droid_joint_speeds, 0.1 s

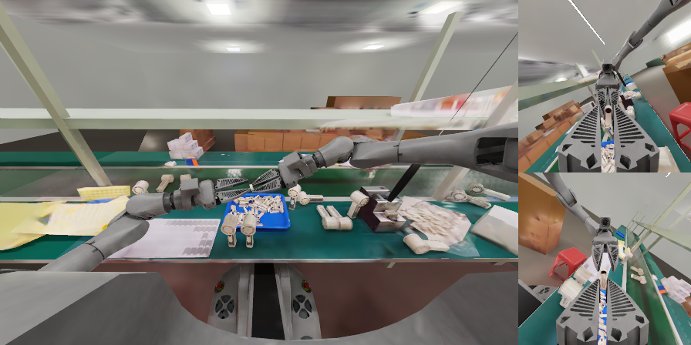R joints 11 -59 -116 -98 44 26 41, 229 38 263, -1 88 -47, 84 27 48, 14. L joints 88 52 10 -97 -37 -33 -56, 211 77 285, 28 -96 5, -83 -27 -48, 28. Base. Camera -238 27 601, 87 0 -50, 0 -100 0

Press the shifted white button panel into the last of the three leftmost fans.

[0.00, 0.00, 0.00, 0.00, 0.00, 0.00, 0.00, 1.00, 0.00, 0.00, 0.03, -0.04, 0.04, 0.04, 0.04, 0.75, 0.000, 0.000, 0.00]
